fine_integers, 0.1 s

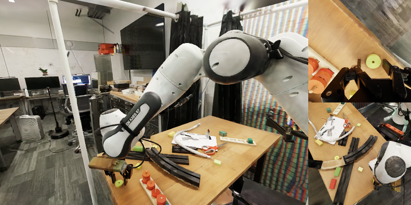R 617 222 17, -2 -1 -100, 85 53 -2, 52. Camera 134 463 518, 69 -68 -24, -71 -71 -3
61679,22218,1651,-15235,-27380,294,5239

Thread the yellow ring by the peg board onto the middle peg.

61955,22384,1420,-15436,-27367,122,5200
